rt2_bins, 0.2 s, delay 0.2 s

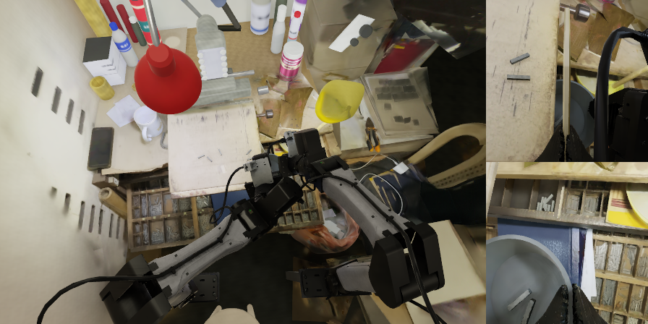R 366 -93 93, 45 29 -84, 25 -95 -20, 6. L 308 -28 166, 82 -12 -56, 9 -94 32, 3. Camera 50 51 842, 40 -2 -92, -4 -100 0

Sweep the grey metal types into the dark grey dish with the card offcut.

0 131 128 128 128 128 128 255 130 138 127 128 128 127 255
